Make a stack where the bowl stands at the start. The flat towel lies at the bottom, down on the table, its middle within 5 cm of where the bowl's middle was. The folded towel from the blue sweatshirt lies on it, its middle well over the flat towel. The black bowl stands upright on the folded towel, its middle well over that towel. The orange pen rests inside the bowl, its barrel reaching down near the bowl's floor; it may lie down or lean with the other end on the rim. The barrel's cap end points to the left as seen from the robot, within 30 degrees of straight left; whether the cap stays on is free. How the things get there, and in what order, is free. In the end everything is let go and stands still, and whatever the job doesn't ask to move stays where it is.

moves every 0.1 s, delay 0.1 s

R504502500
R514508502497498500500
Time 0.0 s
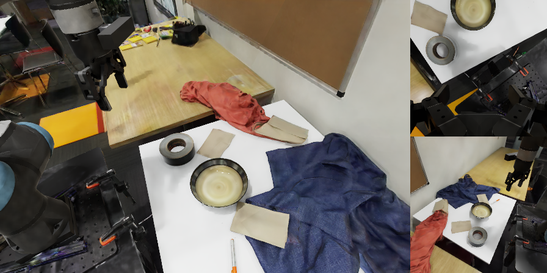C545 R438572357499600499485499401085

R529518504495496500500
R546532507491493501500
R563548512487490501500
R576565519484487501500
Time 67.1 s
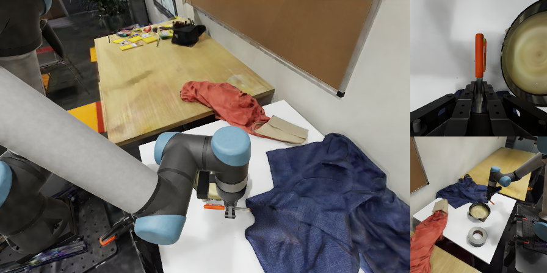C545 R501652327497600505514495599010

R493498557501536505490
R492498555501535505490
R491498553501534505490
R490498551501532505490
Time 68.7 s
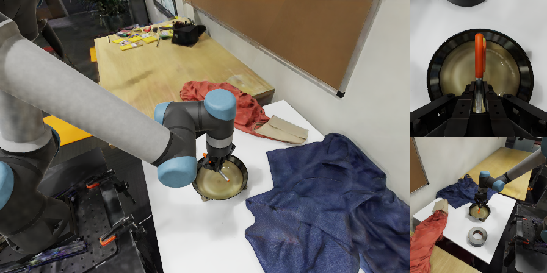C545 R493651361492599510580500561010

hold
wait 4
R500507500
R500513500
R500519500
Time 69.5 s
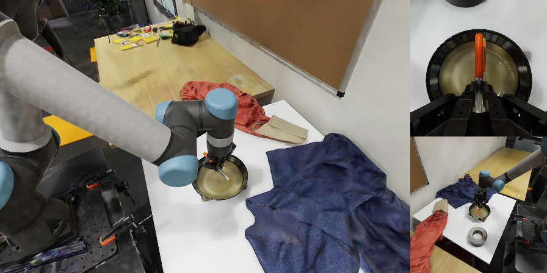C545 R494651361492599510580500560010

R499523500
R499525500
R498526500
R497527500
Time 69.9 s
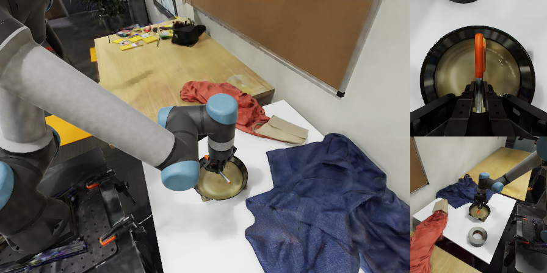C545 R494655361492599510580500560010

R497527500
R497528501
R497527501
R497524501
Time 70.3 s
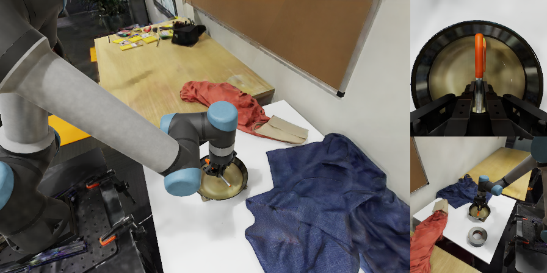C545 R495661361492599510580500560010

R497521500
R497516500500500500520
R497512500500500500520
R497508500500500500520
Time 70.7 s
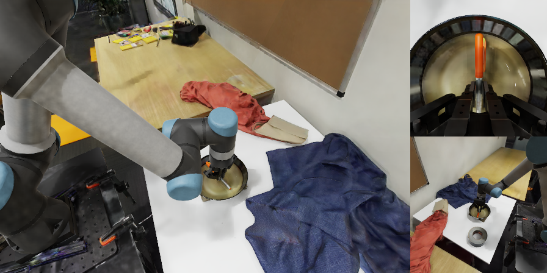C545 R495665361492599510580500560010

R497505500500500500520
R496498500500500501514
R496491499
R497485499
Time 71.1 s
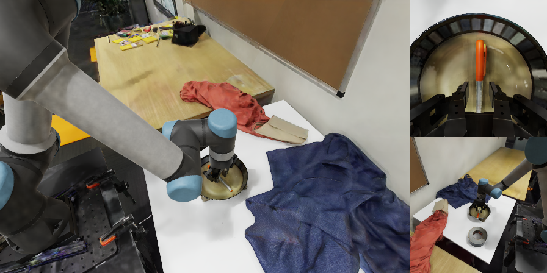C545 R494666361492599510580500560030

R498480499
R499482500
R499480500
R500478500
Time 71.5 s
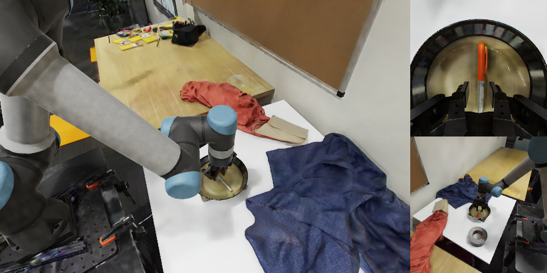C545 R494663361491599510580501560030

R501476500
R501474500
R501479500
R501478500500500499540
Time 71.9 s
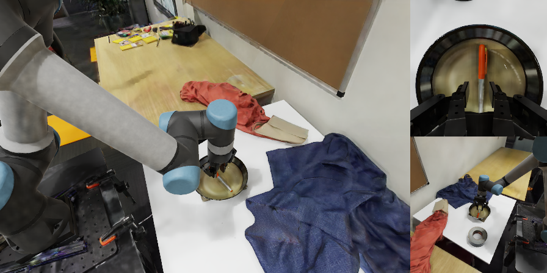C545 R493658361491599510580501560030

R501477500500500499540
R501476500500500499540
R502474500500500499540
R502473500500500499540
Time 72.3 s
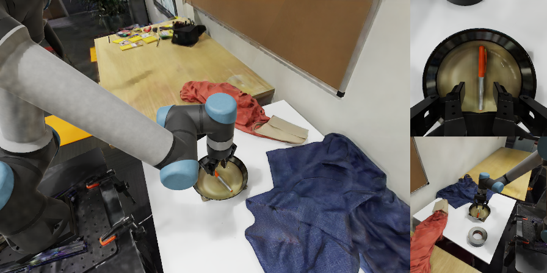C545 R493653361491599510580501560049

R502472500500500499528
R501472500500500499515
R501472500500500500515
R501478500500500500507
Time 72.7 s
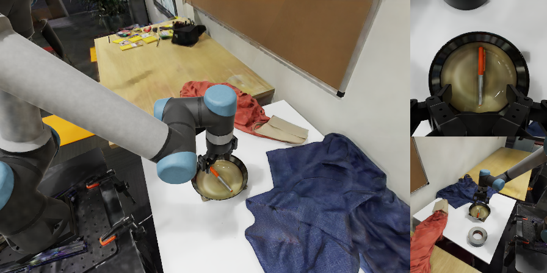C545 R493647361492599510580500560081

R501483500
R501488500
R501492499
R501494499
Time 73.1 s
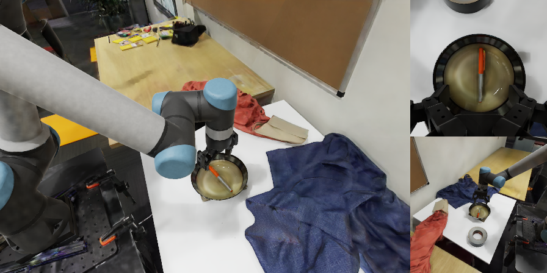C545 R493643361491599510580501560085

R501496499
R501497500
R502497500
R502497500
R501498500
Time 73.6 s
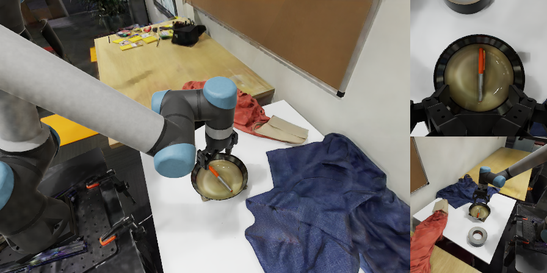C545 R493643361491599510580501560085

hold
hold
hold
hold
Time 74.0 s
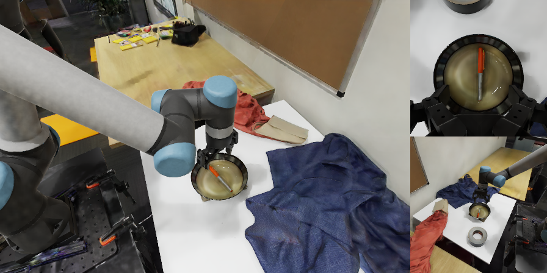C545 R494642361492599510580500560085

hold
hold
hold
hold
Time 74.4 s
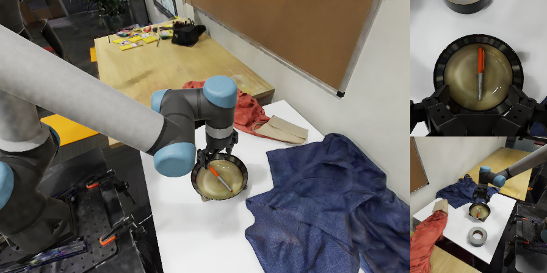C545 R494642361492599510580500560085

hold
hold
hold
hold
